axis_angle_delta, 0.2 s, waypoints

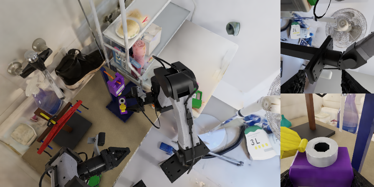R 354 -79 170, 43 90 -12, 90 -43 -4, 56. L 153 40 287, -15 -92 -37, -11 -36 93, 44. Camera 71 30 987, 32 -23 -92, -58 -81 0

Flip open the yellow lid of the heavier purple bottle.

right position: 1.3 -0.1 -1.4; rotation: -0.53 -0.17 -0.83 3.0; gripper: 1.6
left position: 0.0 0.0 0.0; gripper: 4.3
